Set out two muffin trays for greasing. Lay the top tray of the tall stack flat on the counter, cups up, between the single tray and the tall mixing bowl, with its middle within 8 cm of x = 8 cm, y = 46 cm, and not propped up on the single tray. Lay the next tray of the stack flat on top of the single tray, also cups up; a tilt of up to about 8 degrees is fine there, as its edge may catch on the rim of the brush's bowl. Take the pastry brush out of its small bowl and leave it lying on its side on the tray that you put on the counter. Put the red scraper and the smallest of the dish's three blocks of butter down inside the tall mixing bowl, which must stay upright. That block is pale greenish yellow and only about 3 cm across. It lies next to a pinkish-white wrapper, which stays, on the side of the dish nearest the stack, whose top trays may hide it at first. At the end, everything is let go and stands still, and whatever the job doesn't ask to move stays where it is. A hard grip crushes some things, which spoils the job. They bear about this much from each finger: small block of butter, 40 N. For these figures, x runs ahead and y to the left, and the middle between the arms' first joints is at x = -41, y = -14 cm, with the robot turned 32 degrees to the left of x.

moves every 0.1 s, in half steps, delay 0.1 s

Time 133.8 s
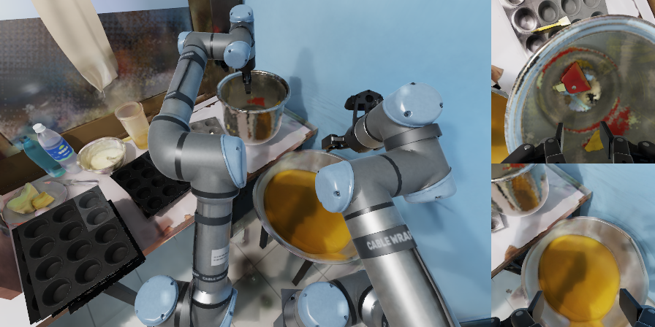C551 R570626367504587549600499494088 L502643473507597523495478597046

hold
L500504500
L500504500
hold
hold
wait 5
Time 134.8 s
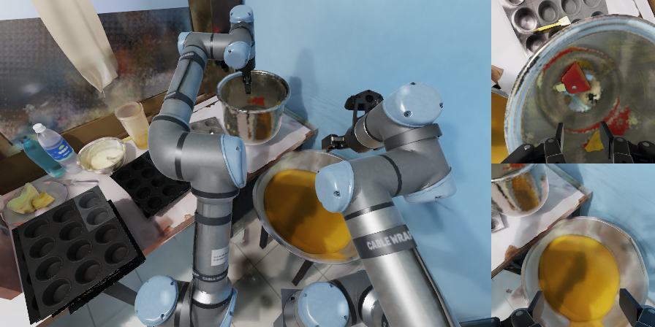C551 R570626367504587549600499494088 L502643473507597522495478597046

hold
hold
hold
hold
hold
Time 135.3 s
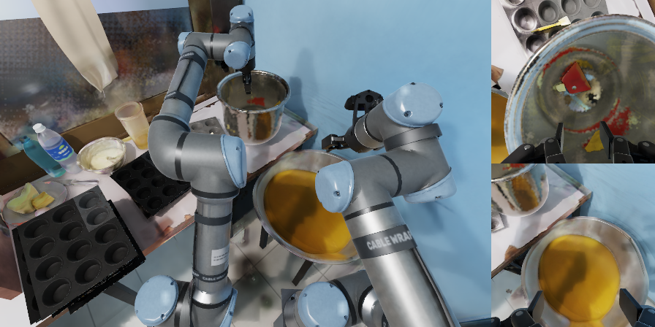C551 R570626367504587549600499494088 L502643473507597522495478597046

hold
hold
hold
hold
hold
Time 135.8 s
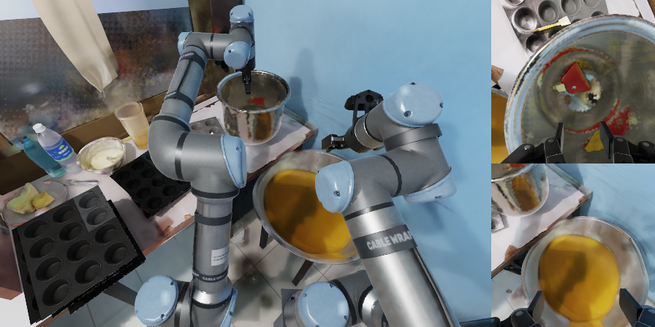C551 R570626367504587549600499494088 L502643473507597522495478597046

done
